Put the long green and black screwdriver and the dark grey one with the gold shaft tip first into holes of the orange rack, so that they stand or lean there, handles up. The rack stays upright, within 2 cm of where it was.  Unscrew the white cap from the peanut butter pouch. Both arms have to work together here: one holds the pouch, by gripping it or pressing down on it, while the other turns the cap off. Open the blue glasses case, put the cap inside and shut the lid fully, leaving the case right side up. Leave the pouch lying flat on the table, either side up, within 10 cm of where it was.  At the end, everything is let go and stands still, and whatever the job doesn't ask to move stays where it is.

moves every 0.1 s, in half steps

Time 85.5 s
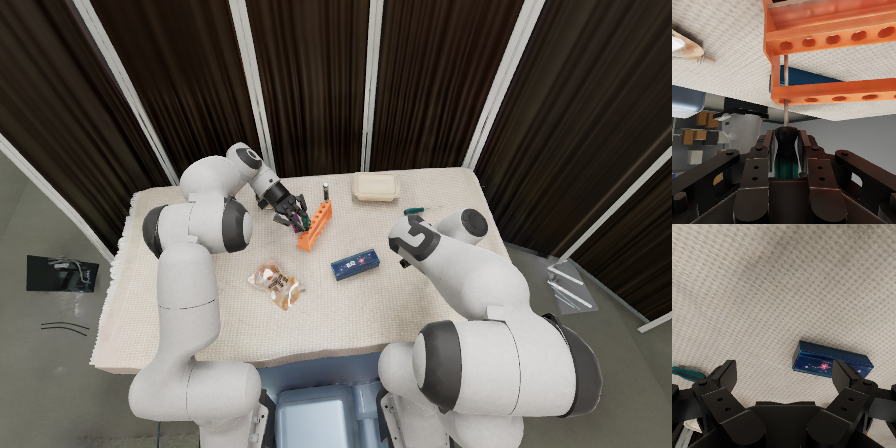C555 R553745392478593529421501439085e548621281 L470751424568545442565501576025e423661360

L498498500500500500540
L500500500500500500533
L500500500500500500521
L500500500500500500510
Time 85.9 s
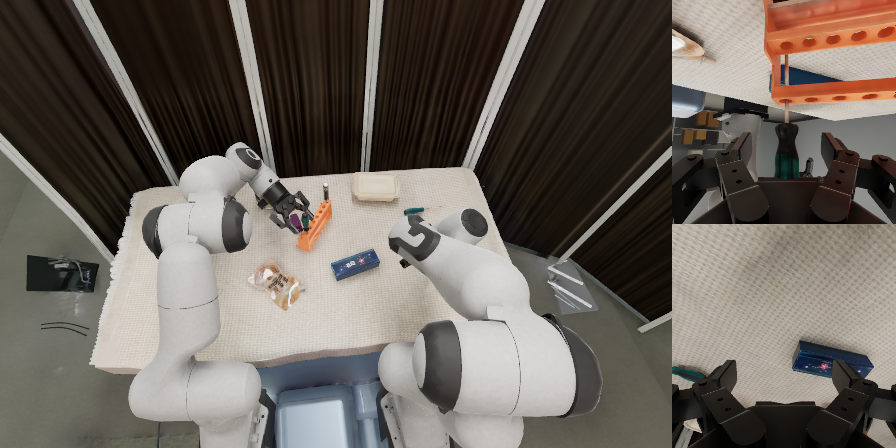C555 R553745392478593529421501439085e548621281 L470751424568544442565500576062e423661360

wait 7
L489492511
L476484519
L456472537
L440466550
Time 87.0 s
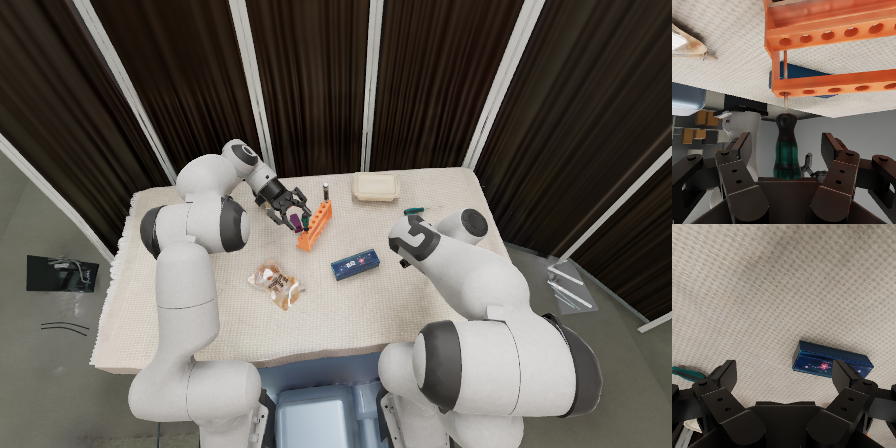C555 R553745392478593529421501439085e548621281 L467747426569544442565499576062e421661360

L434468551503500508523
L432474549508502515523
L430480529512504521522
L432484511514506524511
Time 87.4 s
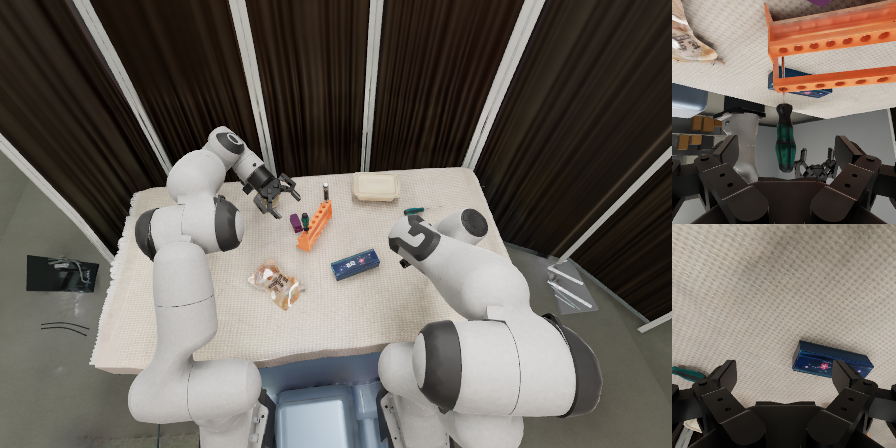C555 R553745392478593529421501439085e548621281 L458742434569548445563498578085e418663361

L438486497512506523500
L445484490512504523500
L457488487508504519500
L464494482508504517500
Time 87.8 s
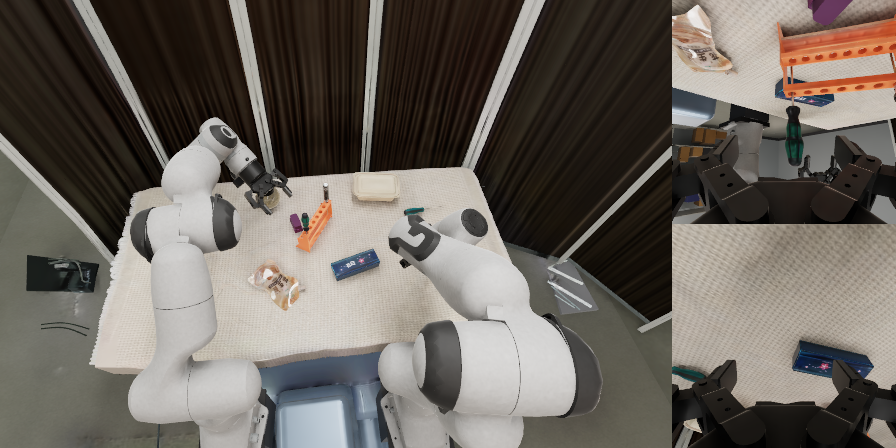C555 R553745392478593529421501439085e548621281 L451739435565554447563499577085e418660360

L468500476508504515500
L471504473506504515500
L471506471508504515500
L471504471509504513500
